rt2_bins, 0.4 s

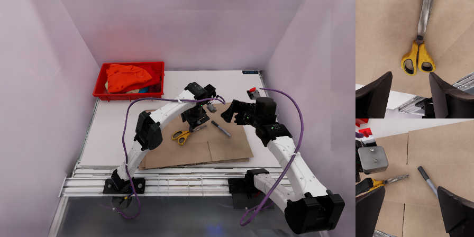R 289 -213 187, 76 37 -53, 14 -90 -41, 81. L 284 -13 108, 3 0 -100, -86 -51 -3, 60. Camera -122 25 855, 51 2 -86, 0 -100 -2

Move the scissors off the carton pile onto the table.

0 128 128 128 128 128 128 0 127 127 124 129 130 127 71
